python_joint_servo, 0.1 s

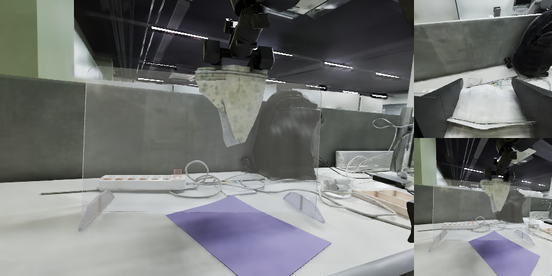R joints 9 99 111 -40 21 12, 494 16 416, 86 -23 -45, -26 -97 -1, 72. Camera -55 315 270, 92 -39 -8, -38 -92 5
arm.servo_j([0.160, 1.731, 1.930, -0.702, 0.372, 0.210])
arm.gripper.move(0.072)

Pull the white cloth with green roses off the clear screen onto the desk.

arm.servo_j([0.164, 1.744, 1.928, -0.716, 0.370, 0.214])
arm.gripper.move(0.031)
